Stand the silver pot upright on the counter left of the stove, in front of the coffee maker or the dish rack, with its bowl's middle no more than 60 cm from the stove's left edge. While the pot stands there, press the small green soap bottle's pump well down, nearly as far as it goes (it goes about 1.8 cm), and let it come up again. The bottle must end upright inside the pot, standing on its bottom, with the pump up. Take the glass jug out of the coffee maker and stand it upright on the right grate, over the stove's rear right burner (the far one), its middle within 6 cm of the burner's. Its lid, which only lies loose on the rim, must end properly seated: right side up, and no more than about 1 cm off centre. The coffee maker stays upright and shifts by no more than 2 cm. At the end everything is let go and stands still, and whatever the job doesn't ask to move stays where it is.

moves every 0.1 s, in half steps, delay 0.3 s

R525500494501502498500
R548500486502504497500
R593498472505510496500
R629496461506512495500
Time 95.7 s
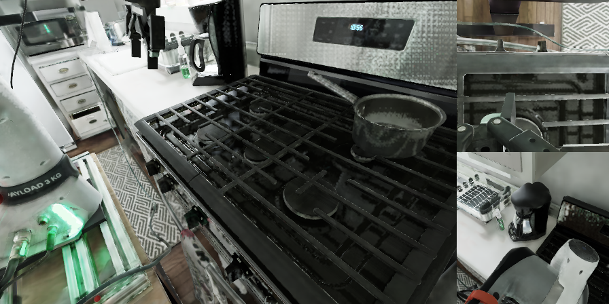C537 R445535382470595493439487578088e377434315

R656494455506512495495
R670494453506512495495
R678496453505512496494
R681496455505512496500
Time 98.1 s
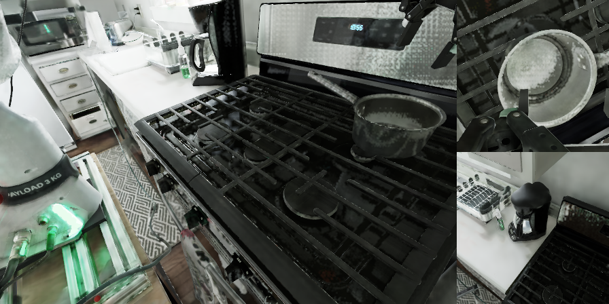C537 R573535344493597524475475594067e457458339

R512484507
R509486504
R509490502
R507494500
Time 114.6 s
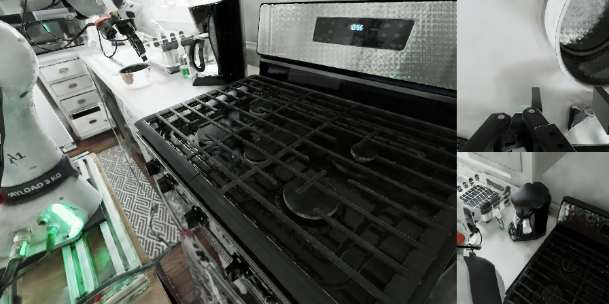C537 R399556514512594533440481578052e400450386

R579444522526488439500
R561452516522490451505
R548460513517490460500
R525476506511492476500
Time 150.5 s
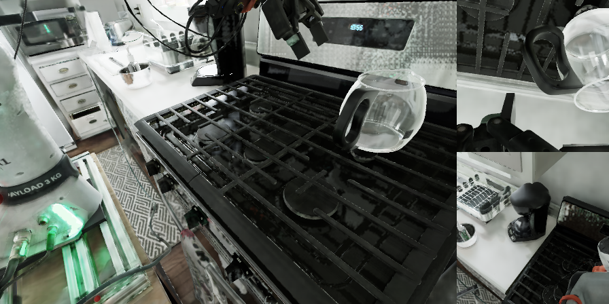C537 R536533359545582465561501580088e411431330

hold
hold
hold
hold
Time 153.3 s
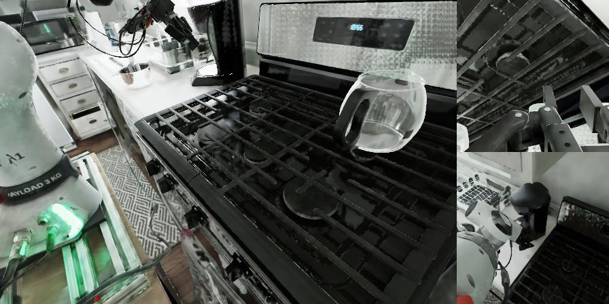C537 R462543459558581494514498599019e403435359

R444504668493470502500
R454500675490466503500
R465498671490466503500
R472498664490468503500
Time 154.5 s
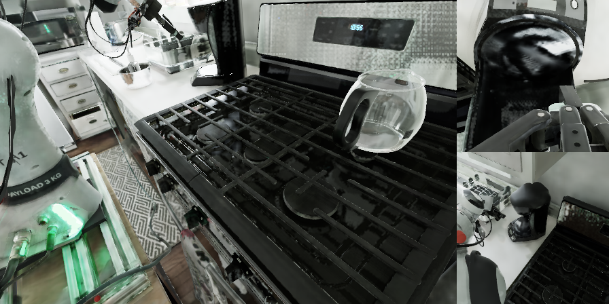C537 R444544512557581515478497598001e402453388

R496498502493498502500
hold
hold
hold
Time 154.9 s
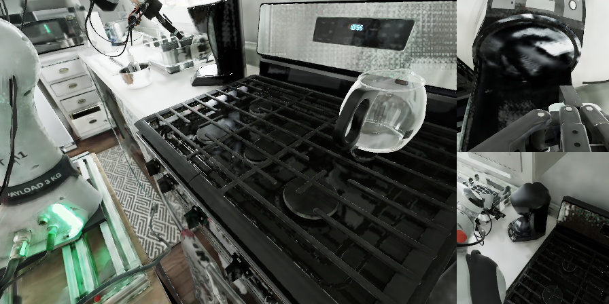C537 R443543512556582513478499597001e402454389

hold
hold
hold
hold
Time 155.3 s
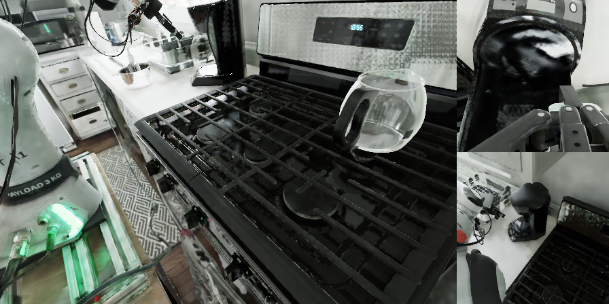C537 R443544513556582513477501597001e402454389

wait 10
R505496474
R508494449500502503500
R515490404500502507500
R518486366499502512500
R528480339501500516500
R536478322500498517500
R549476317500496520500
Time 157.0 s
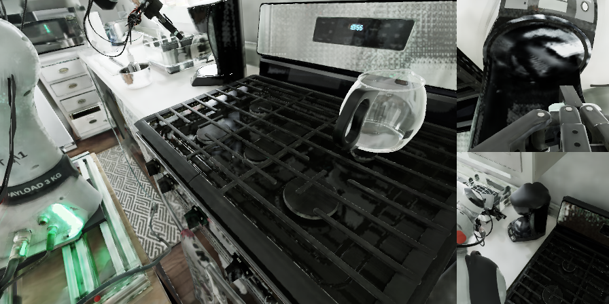C537 R445543505555583510479502598001e403450384

R558476319500494520500
R573474330500492520500
R580474340500490520500
R586474352499490522500
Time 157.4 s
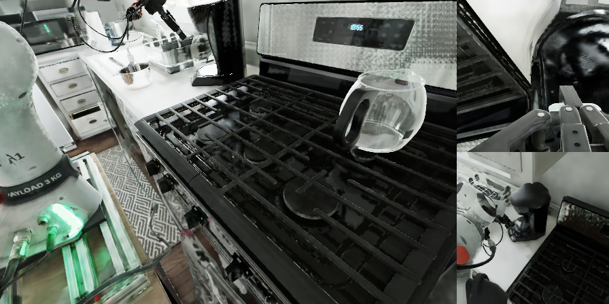C537 R454539483548587508480502598001e404440368

R589474362500490520500
R591472368500488520500
R590472373500488520500
R591470376501488518500
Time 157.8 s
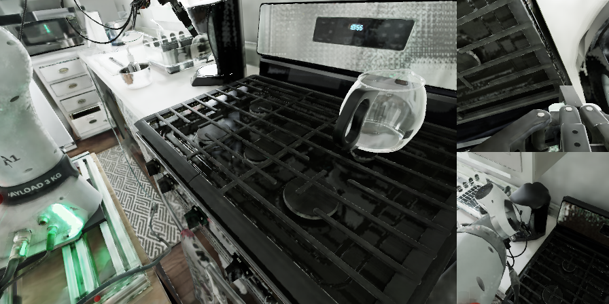C537 R470534461539592506477503597001e405433352

R592468377500488517500
R592464377498486519500
R591462376496486519500
R593458380494484518500
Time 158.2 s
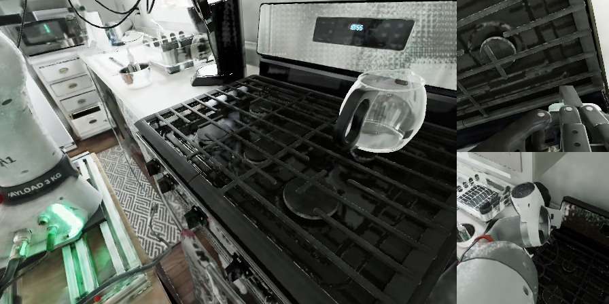C537 R487529442529595507473501596001e406431342

R596454385494484518500
R600450390494484518500
R604448391492482517500
R609448391492482517500
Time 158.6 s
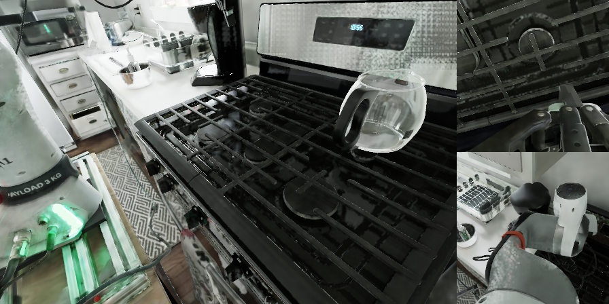C537 R502524422519598506466501594001e407431336

R613452395490482517500
R619456397488484516500
R624458398487484518500
R620462407488484516500
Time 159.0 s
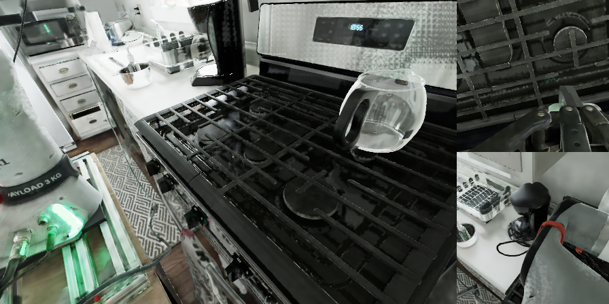C537 R515515404508600505458499591001e410431336

R615466413486486515500
R598476433489488512500
R583484450488492509500
R560494473491496506500
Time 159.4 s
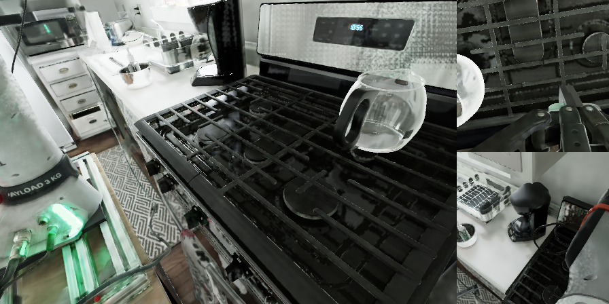C537 R529507387499600502450498587001e418434342

R542500487493498502500
R529502494
R521502496
R518502493
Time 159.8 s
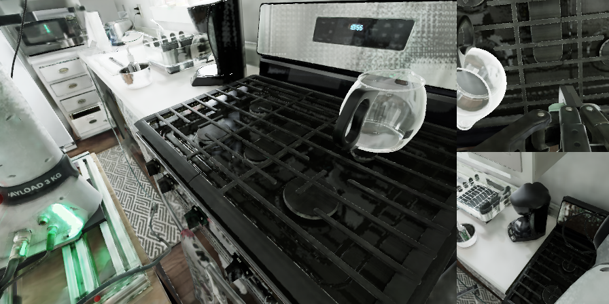C537 R537505382495600499447499585001e425437347

R516502492
R514502491
R512504494
R507502498
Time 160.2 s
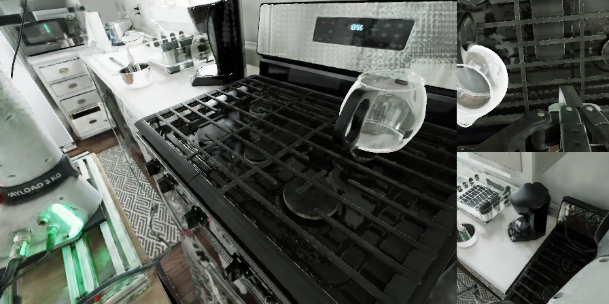C537 R538505382495600498446499584001e427438349

hold
hold
R496498502
R496498502
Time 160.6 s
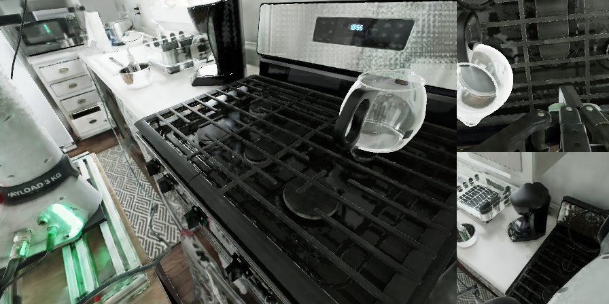C537 R540505381495600497447500585001e428438349

R496500502
R496500502
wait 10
R473498492499500502500
R450498487498500503500
R408496479495500506500
R377494471493502510500
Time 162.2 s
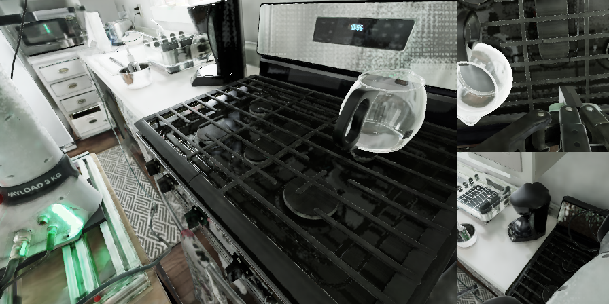C537 R540505381495600497447500585001e427438349

R348492466490502510500
R333492463490502510500
R326496462490502510500
R324498458492502511500
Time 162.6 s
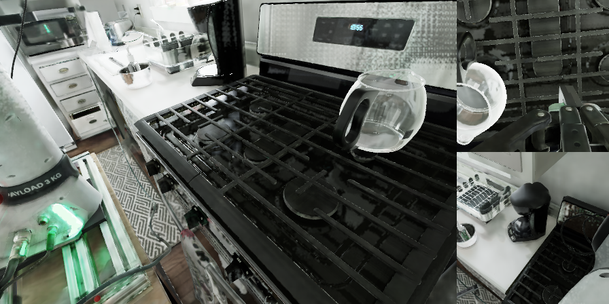C537 R527504378490599495447499584001e420435342

R338502459491502508500
R354504461491502508500
R387506468492502504500
R412508474493502502500
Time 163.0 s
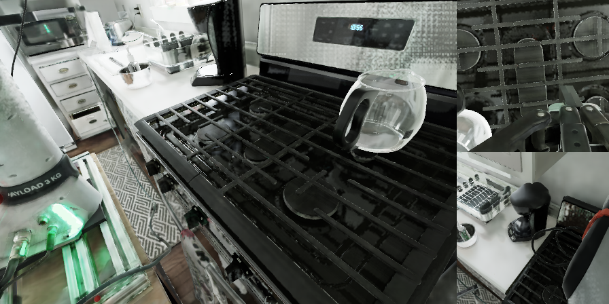C537 R502502374482598491447498585001e407431330

R449510482
R475510486
R493510490
R500510493494502498500
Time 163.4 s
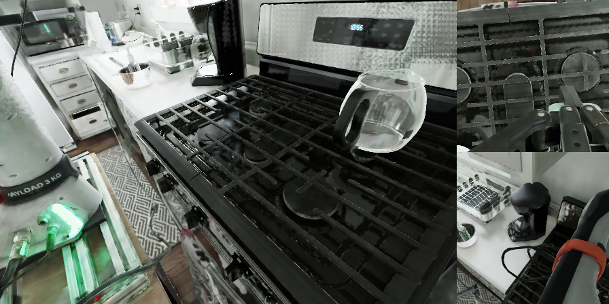C537 R486501370479597489446498584001e398431321

R504510495494502498500
R505508496494502498500
R505506496
R506504499
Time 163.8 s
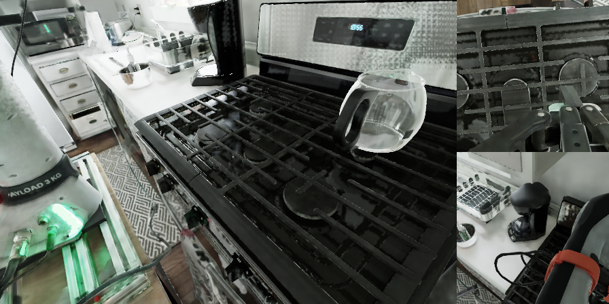C537 R485502370478597489447498584001e396431318

R506502499
R506502499
R504502501
R504502501
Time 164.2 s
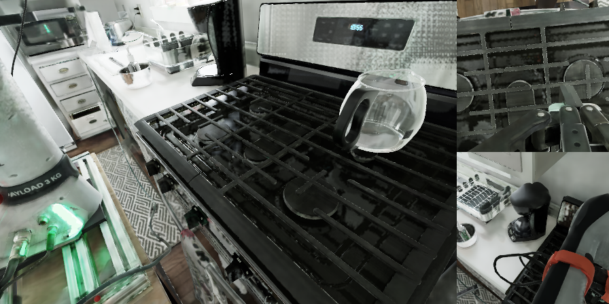C537 R485502369479597487447500585001e396431318

R503500502
R503500502
R503500502
R503500502
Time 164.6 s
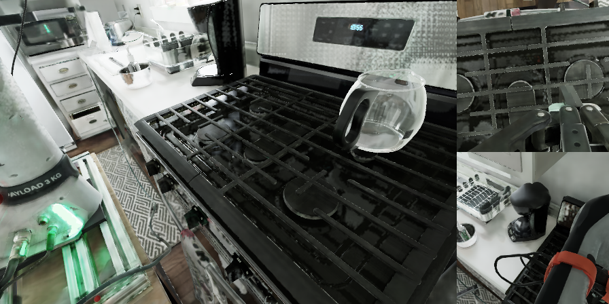C537 R485503369479597487447500585001e397431318

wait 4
R494508525502502497500
R487516550504504495500
R470530593504510491500
R455544626506512489500
R446552649507516488500
R441558658508518486500
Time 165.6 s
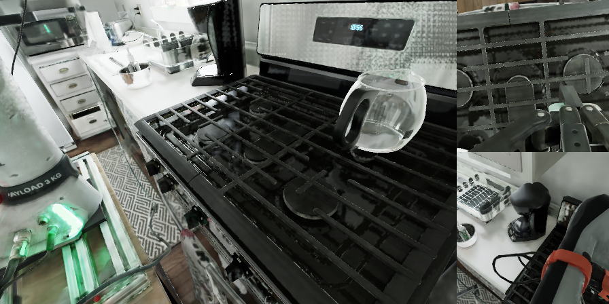C537 R486504374482598488449501586001e397431319

R443560660510518487500
R444560658510518487500
R447558655510520487500
R448558653510520487500
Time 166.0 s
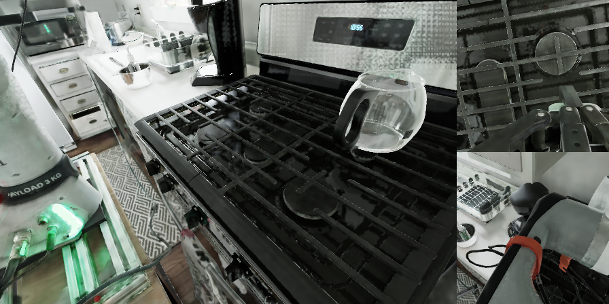C537 R479511399491599492455503589001e397431323

R447558655510520487500
R448558656508520489500
R448558656508518489500
R453558657510514487500
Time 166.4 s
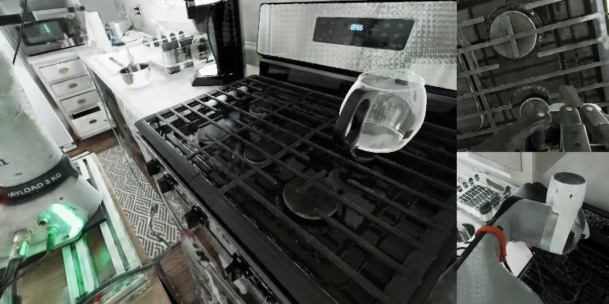C537 R471520423500600498463502593001e399430331

R456556659509508484500
R460556660507502480500
R463558660508496476500
R462560661508490473500
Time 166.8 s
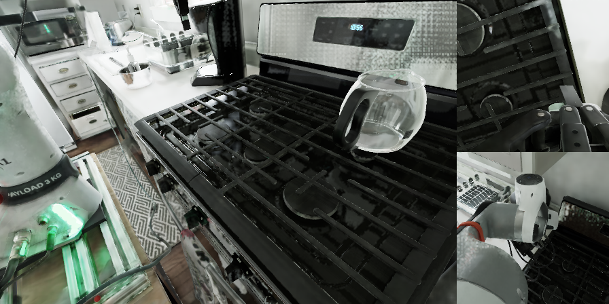C537 R462529447508600503469499595001e403431342

R466560662510490463500
R468560663514492455500
R477552650518498446500
R484542638520502440500
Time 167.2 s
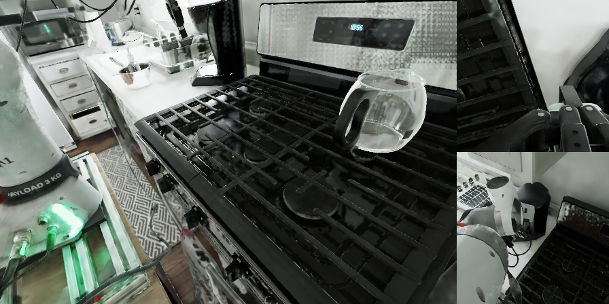C537 R455538470523597509464499593001e406435356

R493532622524508435500
R502524614526510435500
R507520608526512432500
R508516606526514432500
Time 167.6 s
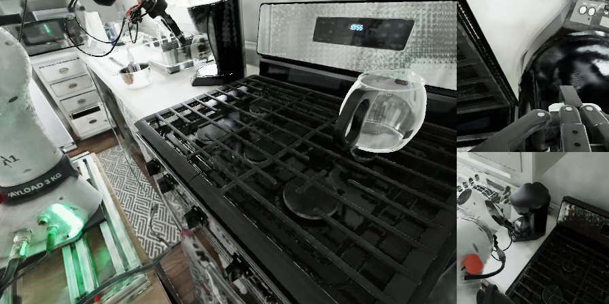C537 R450545491551584519462502593001e405441371

R508514603525514434500
R506514599524512438500
R508512583520510450500
R512508567516510459500
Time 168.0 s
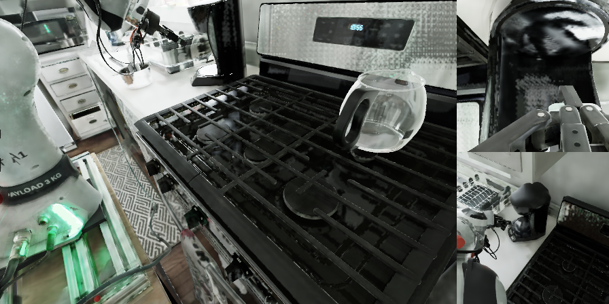C537 R448549504577558526467502594001e400450385

R516500545510508473500
R520492527506506485500
R519488514503504492500
R518484506501504496500
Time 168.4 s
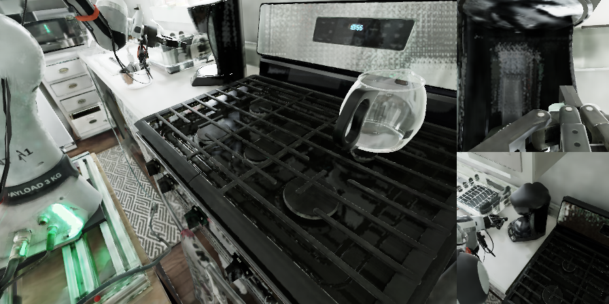C537 R447552514589538527470501596001e394461395

R516486502
R513490500
R510494500
R506498499
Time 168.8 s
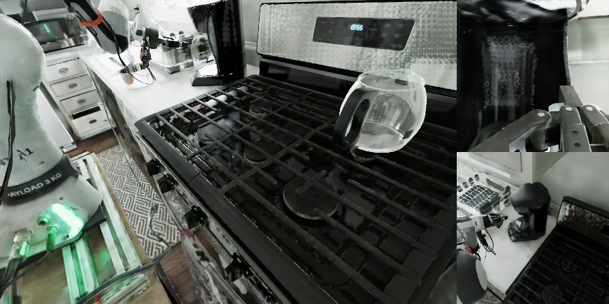C537 R448551516590535527471500596001e393464398

R504502501
R503504500
hold
hold
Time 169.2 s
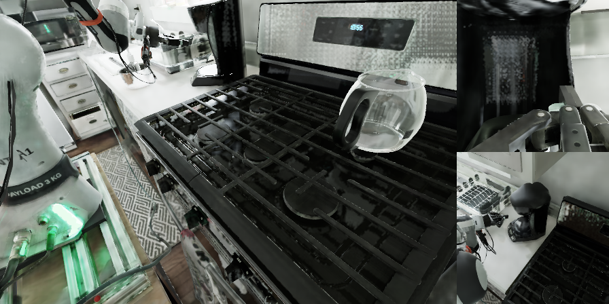C537 R449550516590534526472500596001e393464398

hold
hold
hold
hold
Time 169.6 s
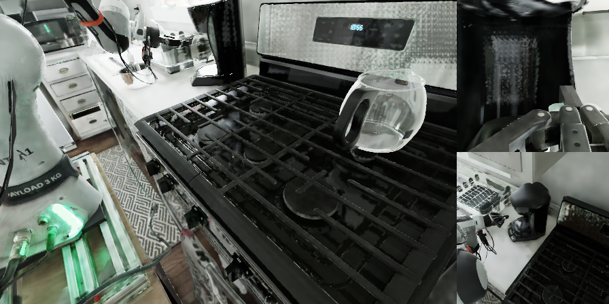C537 R450551516590534526472501596001e393464398

hold
R482490497497494510500
R466482492494488518500
R438464489488476533500
R420450477482468544500
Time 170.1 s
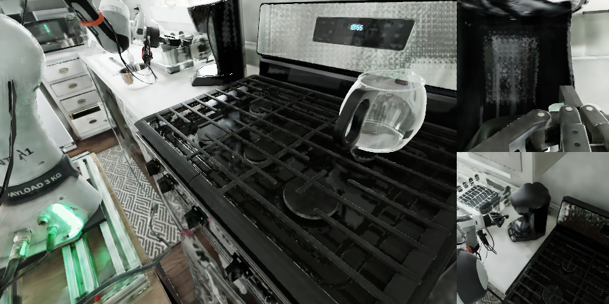C537 R449551516590534526472501596001e394463397

R405438474474462551500
R399434472470458553500
R394438481466454549500
R393448493462452547500
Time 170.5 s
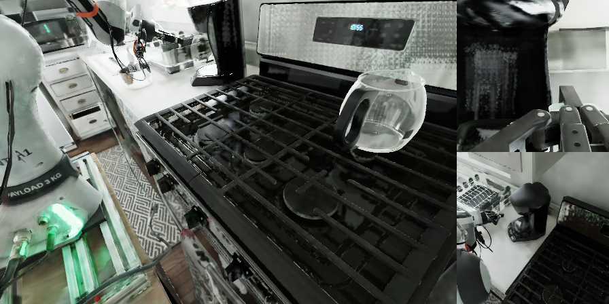C537 R439546520579551534459503591001e396458393

R395458504462450544500
R394464515460450543500
R397462528462450541500
R398460536463450540500
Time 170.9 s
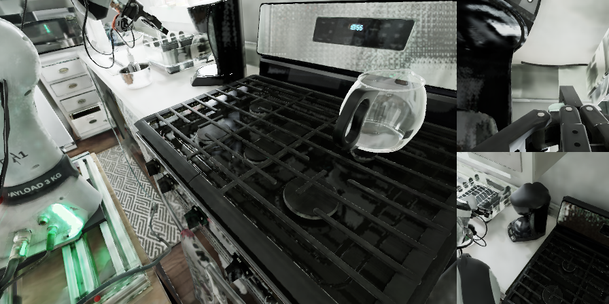C537 R424537520555575537438507578001e400450385

R406466539464454538500
R409474544465456536500
R427486540473466530500
R441494538479474524500
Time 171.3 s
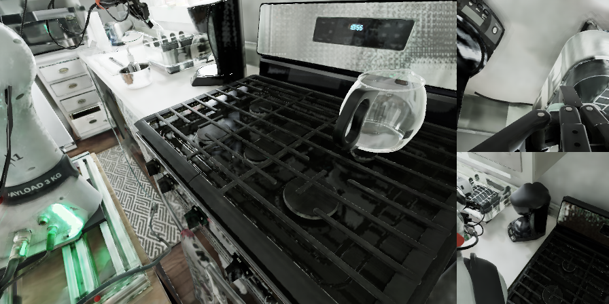C537 R409529523529590532418506557001e403451385

R463502530485486516500
R474506521492494511500
R483506512495498506500
R485506506
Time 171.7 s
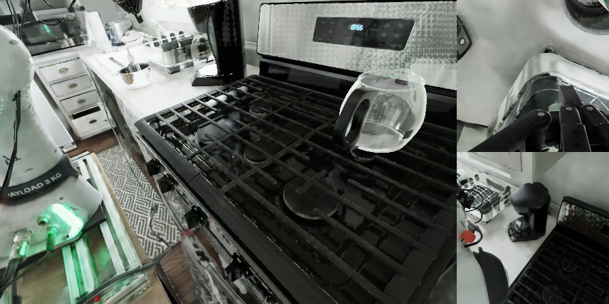C537 R400526527513596524410502543001e404456391

R484502501
R486500499
R486500499
R490502500
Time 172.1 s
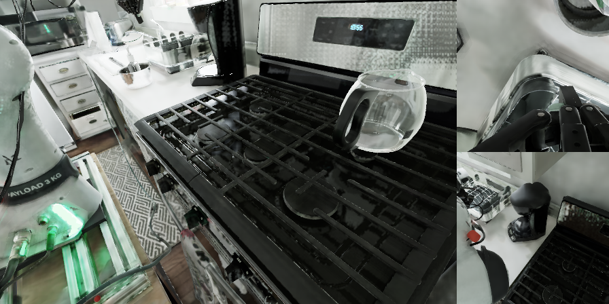C537 R400526529511597522409501542001e405460394

R497502500
hold
R506502499
R506500499
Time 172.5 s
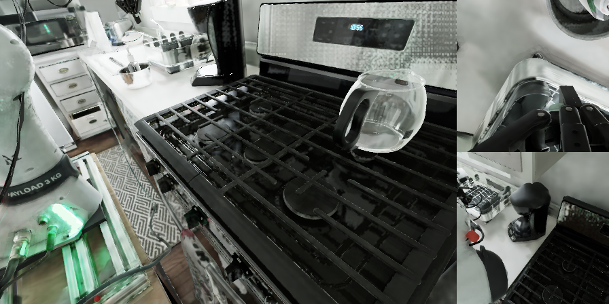C537 R397526529510597522409500542001e404460395

hold
hold
hold
hold
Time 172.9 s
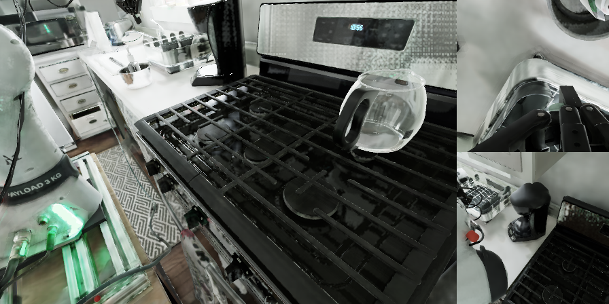C537 R398527529510597521409500542001e404460395

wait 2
R483496482498504503500
R466494465492508507500
R442488434484514511500
R421480408480518513500
R405474386476522515500
